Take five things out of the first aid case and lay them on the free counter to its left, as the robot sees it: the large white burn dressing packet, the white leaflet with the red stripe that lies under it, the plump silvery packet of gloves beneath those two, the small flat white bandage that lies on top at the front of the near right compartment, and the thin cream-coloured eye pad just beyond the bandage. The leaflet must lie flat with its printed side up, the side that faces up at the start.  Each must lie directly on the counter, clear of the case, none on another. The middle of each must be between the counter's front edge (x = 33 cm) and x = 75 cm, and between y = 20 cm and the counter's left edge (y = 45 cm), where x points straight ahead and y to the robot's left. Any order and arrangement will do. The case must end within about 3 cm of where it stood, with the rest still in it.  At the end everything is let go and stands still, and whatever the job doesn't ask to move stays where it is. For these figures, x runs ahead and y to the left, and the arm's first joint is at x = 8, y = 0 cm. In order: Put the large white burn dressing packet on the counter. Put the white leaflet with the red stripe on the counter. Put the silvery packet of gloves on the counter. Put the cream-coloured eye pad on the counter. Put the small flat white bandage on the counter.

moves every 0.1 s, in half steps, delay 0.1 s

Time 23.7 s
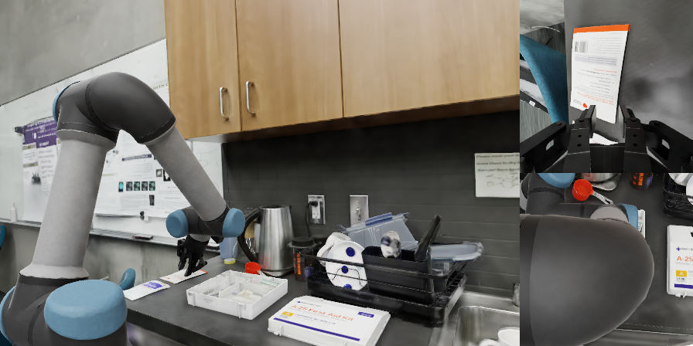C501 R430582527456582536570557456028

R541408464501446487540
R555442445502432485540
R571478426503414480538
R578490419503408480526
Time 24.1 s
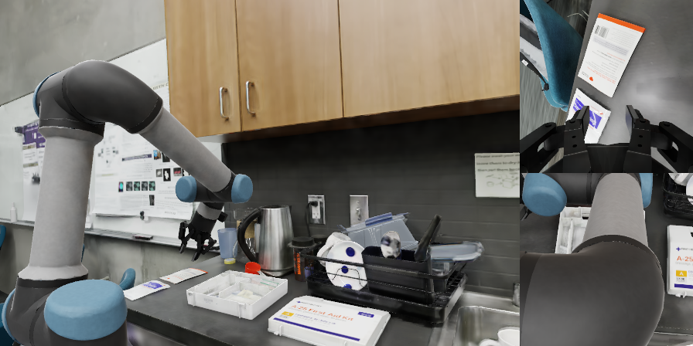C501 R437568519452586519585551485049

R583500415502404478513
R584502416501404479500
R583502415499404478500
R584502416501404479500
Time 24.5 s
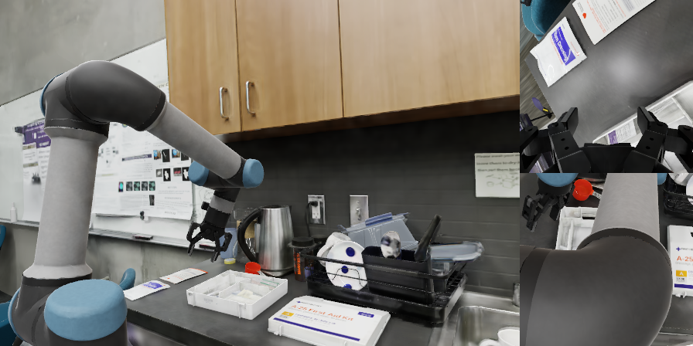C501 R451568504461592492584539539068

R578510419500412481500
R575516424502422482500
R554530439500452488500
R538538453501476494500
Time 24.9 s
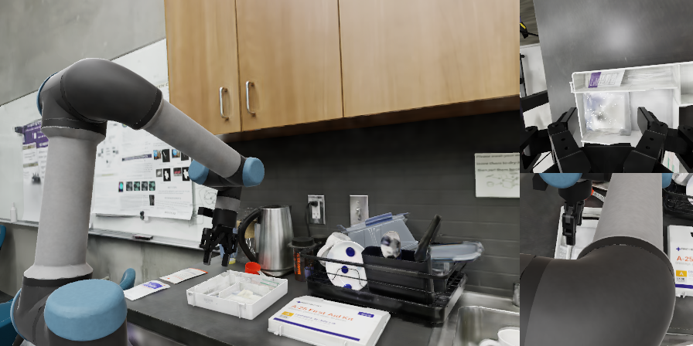C501 R464570489481595476555530578068

R516528477
R509510489
R503498499
hold
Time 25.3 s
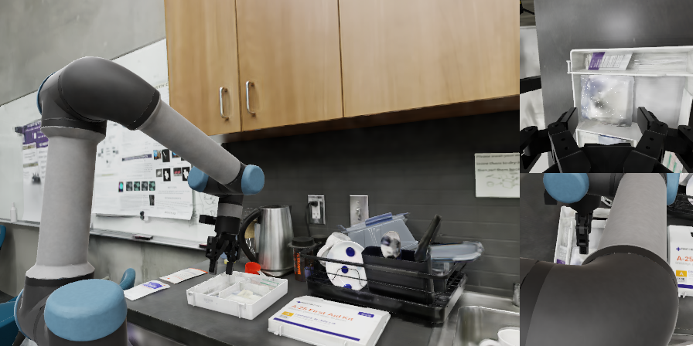C501 R467574485484596475551530581068

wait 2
R503512502
R503526502
R503548502
R502560501
R502562501
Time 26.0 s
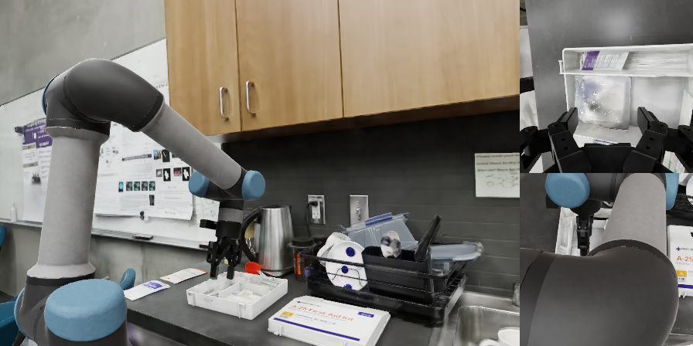C501 R468580485484596476551529581068

R500556500
R499538497
R496524495
R493510489
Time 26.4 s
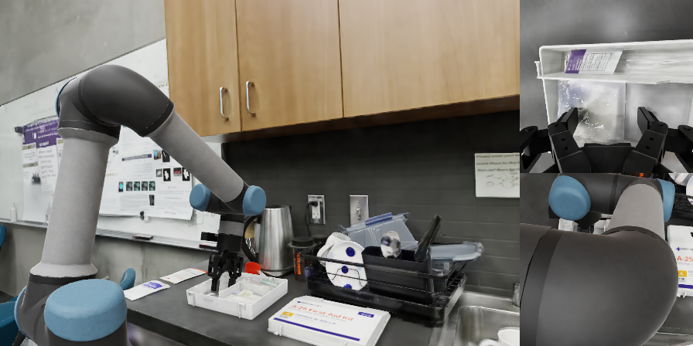C501 R468588485484596476551529581068

R489508484
R490498482
R492490486
R494490487
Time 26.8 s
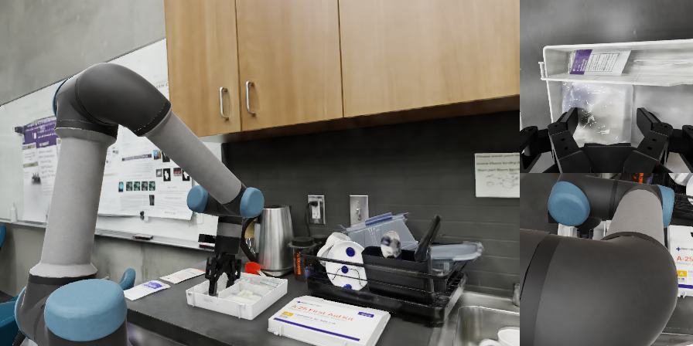C501 R466588483484596476551529581068

R491494488
R493484489
R495468490
R493454489
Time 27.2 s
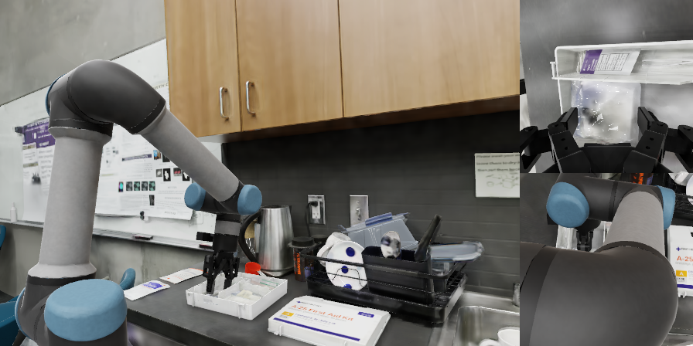C501 R465586481484596475551529581068

R492450486
R503460502
R514470520
R512502519511498493500
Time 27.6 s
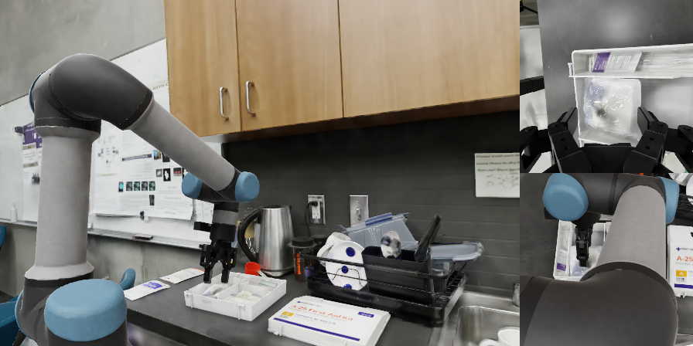C501 R465578480484596475551529581068

R503526507523498486500
R496548495530498481500
R498548496530500481500
R498538496522500487500
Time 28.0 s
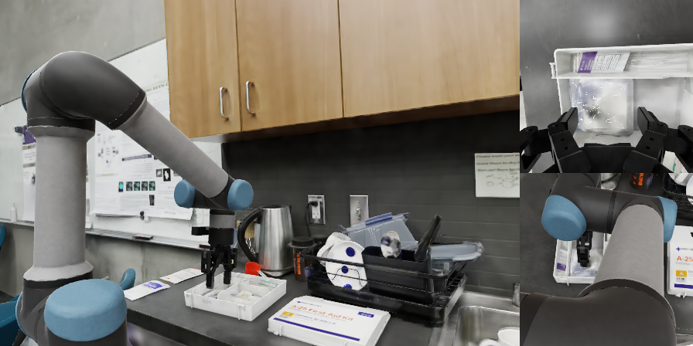C501 R466583481493599489552513584068

R500526500514500492500
R508512514508500495500
R513506524509500494500
R520498533510500495500
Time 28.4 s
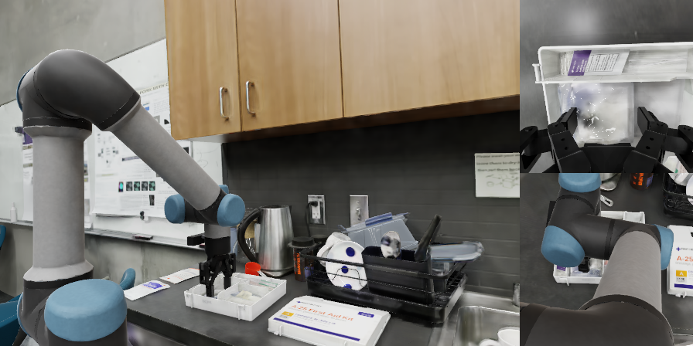C501 R466587482499600498552502585068

R520496536510500495500
R516492531509500496517
R511488523508500495517
R497486498511500493515
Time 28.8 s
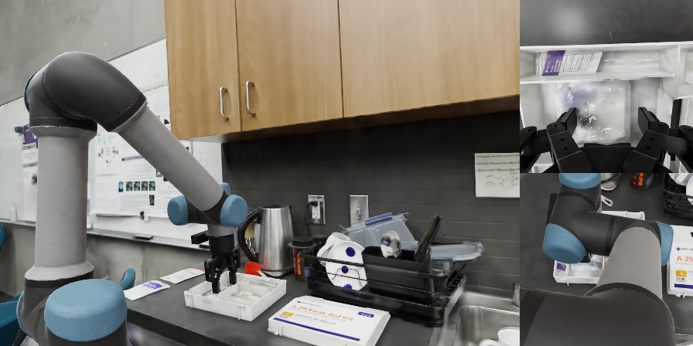C501 R470586488503600504553495585076

R486484480516500489500
R479488469517500492500
R482492472513500494500
R489498484507500497500
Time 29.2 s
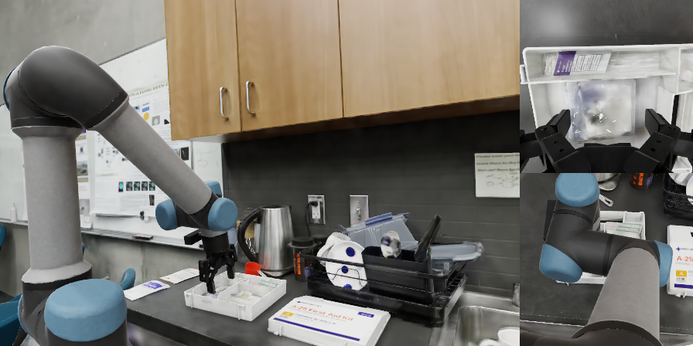C501 R468584484508599513552485584085

R496500495
hold
hold
hold
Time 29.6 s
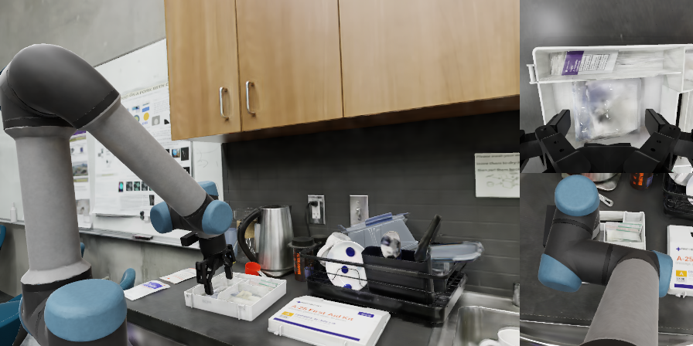C501 R467584483509598515552483584085

R498512499500498500500
R498524496500494500500
R501524498
R503518502
R505512508496500502500
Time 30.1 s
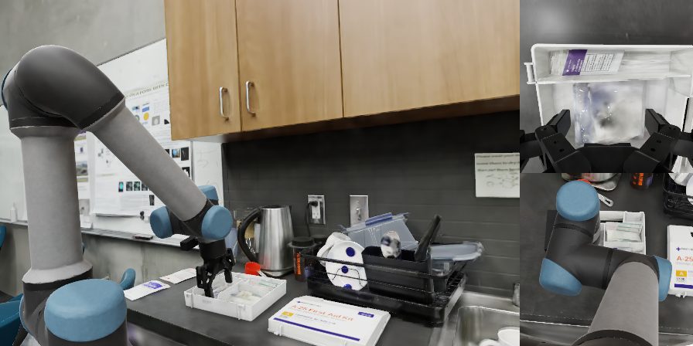C501 R467587483509598515550482585085

R505510510492500505500
R505510510489500507500
R505510508489500507500
R501512505491500506500
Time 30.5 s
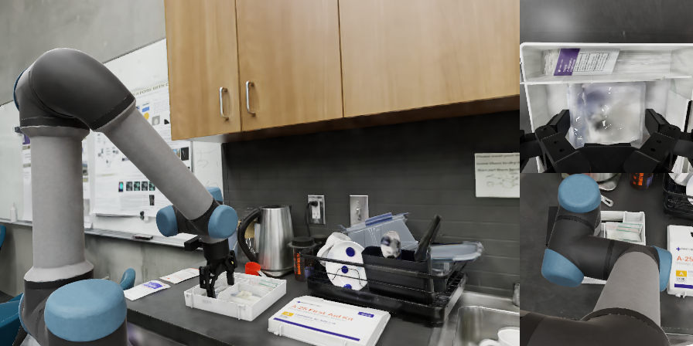C501 R468589484506599510550488586085

R501512505493500503500
R500506504496500502475
R499502502497500501475
R499498502500500500477
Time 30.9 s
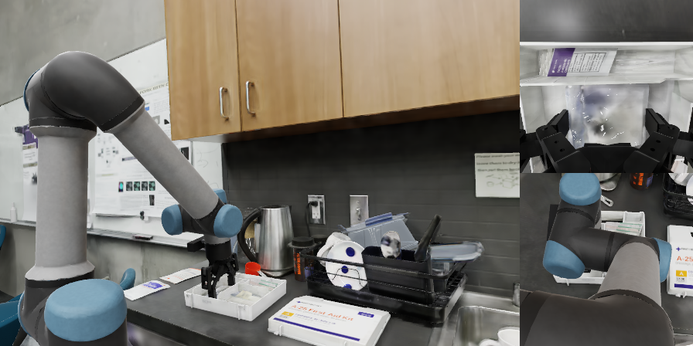C501 R468590485504600507551492586080

R498498499500500500483
R498466499500500500483
R498436499499500502483
R499408502
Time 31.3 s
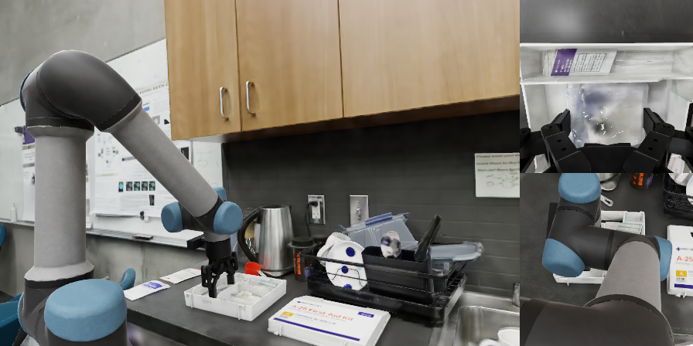C501 R468587485504600506551492586077

R499404502
R500436500
R502472501
hold
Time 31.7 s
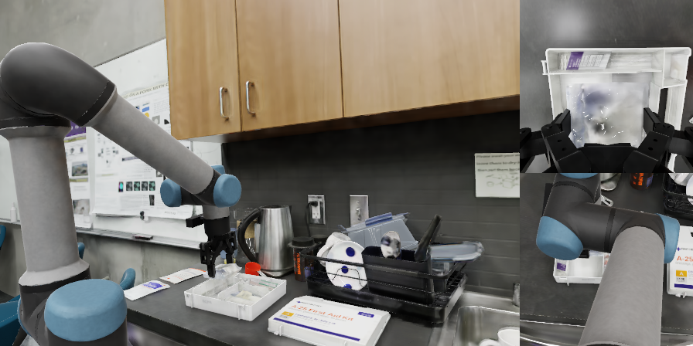C501 R468573485504600506551493586077

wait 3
R476500502
R454500502499502502490
R414502503496506502490
R390502503496508502490
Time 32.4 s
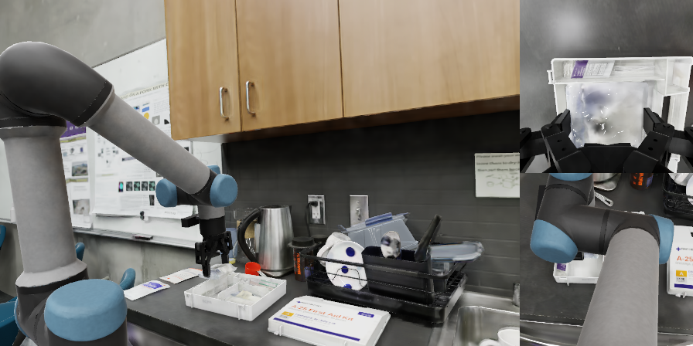C501 R463573485503600506552493585077

R367504503493510503490
R364502504495508504490
R367510503493508503490
R374516503496508502490
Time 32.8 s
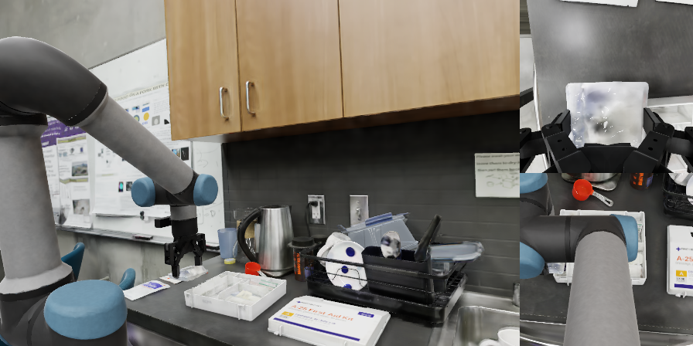C501 R440573486501600503557497582077

R406546501496506502490
R434570500496504502490
R469584497
R485578498
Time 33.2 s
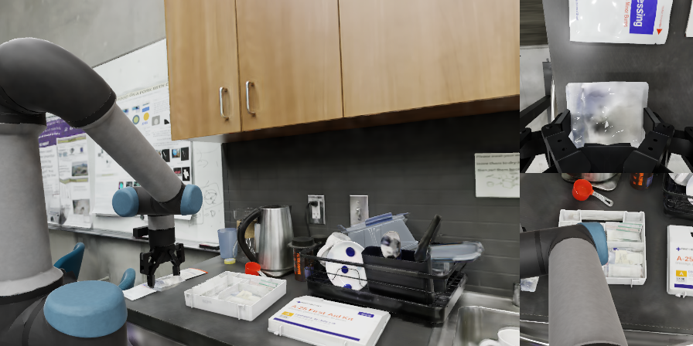C501 R424582487500600500560500580077

R497556498
R497536498
R498516496500500500514
R498508496500500500508
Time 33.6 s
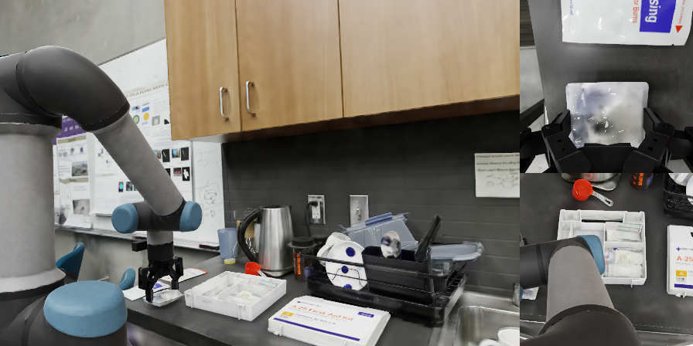C501 R423591487500600500560500580077

R497504498500500500508
R498502499
hold
hold
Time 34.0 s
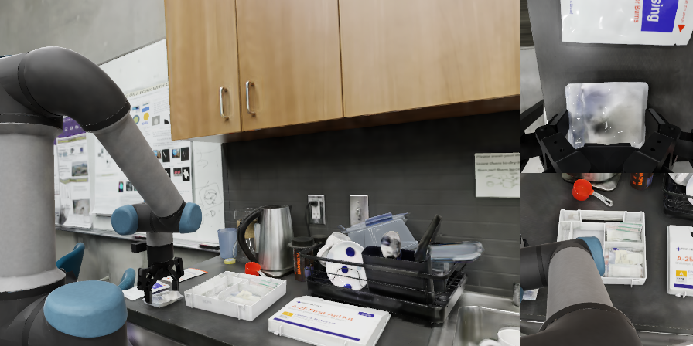C501 R423592487500600500560500580085

hold
R498474499
R498446499
R511410497
R525394494
R568414485502496501460
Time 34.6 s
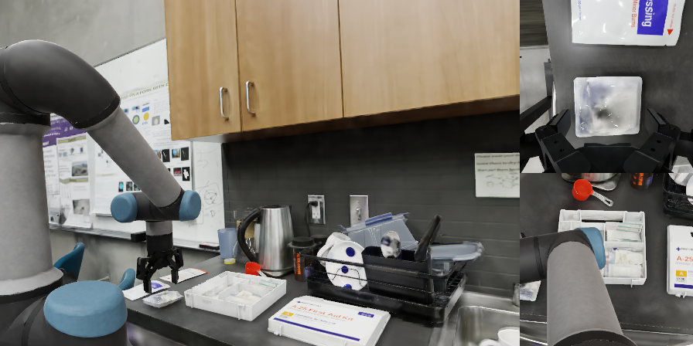C501 R424581486500600500560501580085

R601446477503494502460
R634482469502492504460
R641492464502492504469
R646500460502490504485
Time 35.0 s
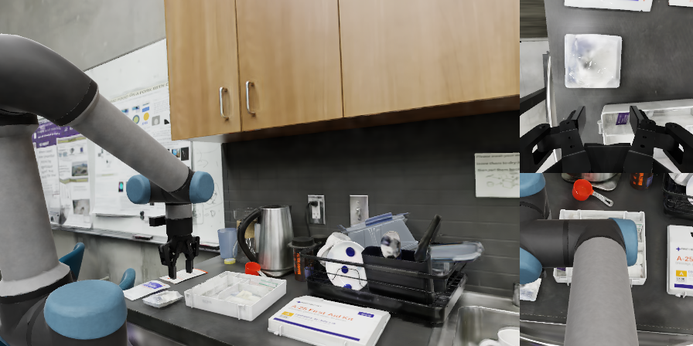C501 R442572482498600501556500583047

R646500460503492502494
R643500461503492502500
R640500463502492504500
R611498472502494504500
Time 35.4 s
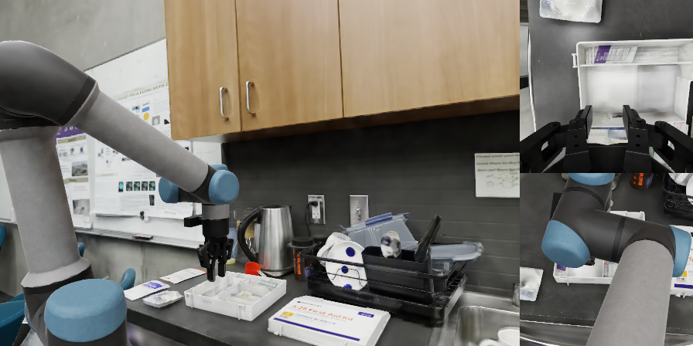C501 R469573474496600502552500586036

R585498479501496503500
R541498490
R519500495
hold
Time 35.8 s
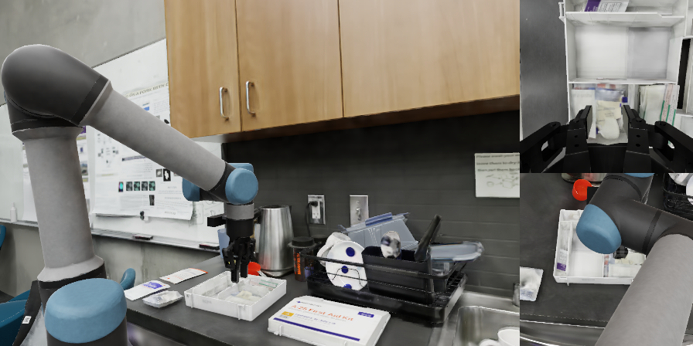C501 R482573471495600503549500587036

hold
R511512497
R519526495
R516538496
R507540497
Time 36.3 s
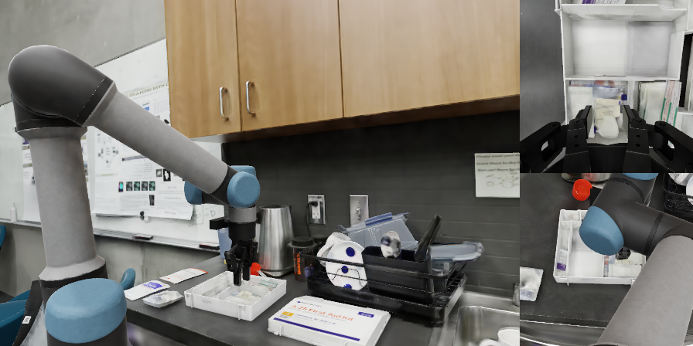C501 R484575471495600503549500587036

R501532498
R501522498
R503510499
R501506498
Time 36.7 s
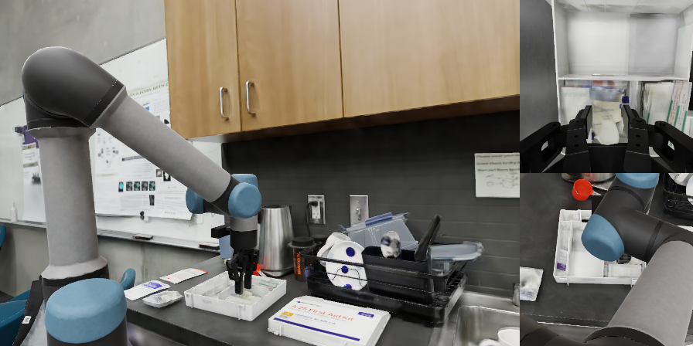C501 R484581471495600503549500587036

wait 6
R500502500
R500504500
R500506500
R499506497
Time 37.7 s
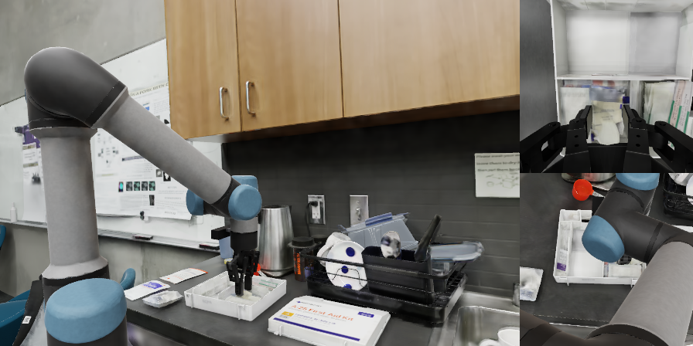C501 R484581470495600503549500587036

hold
hold
hold
hold
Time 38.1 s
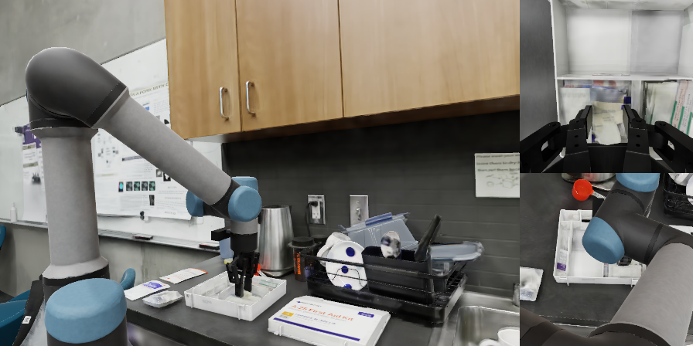C501 R484582470495600503549500587036

R500498500500500500479
R500498500501500498479
R500498500501500498481
R500498500500500500484
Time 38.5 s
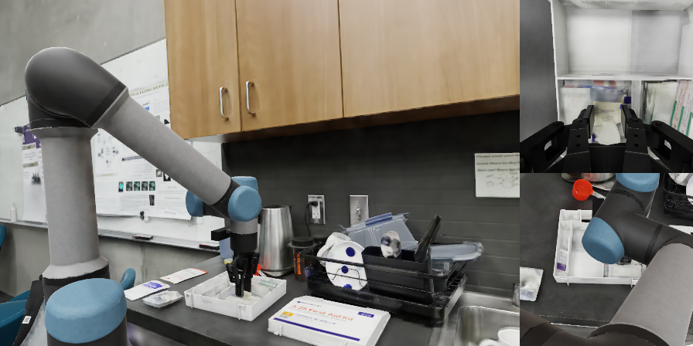C501 R484582470495600503549500587031

R500478500500500500484
R499458497500500500484
R499438497
R499434497
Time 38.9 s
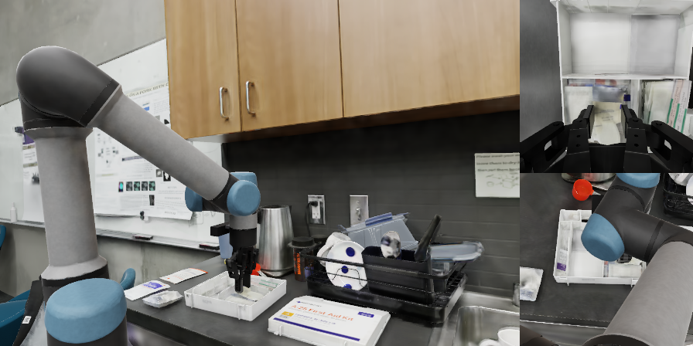C501 R484578470495600503549500587031

R500456500
R502480501
hold
hold
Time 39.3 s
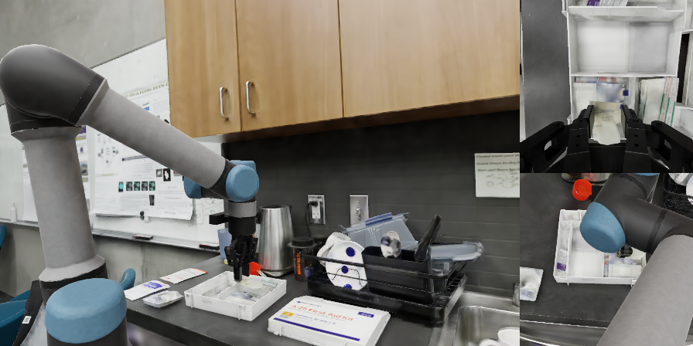C501 R484571469495600503549500587031

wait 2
R481498516
R462498531498502496490
R427500558495506492490
R405500575495508490490
R387500588495508490490
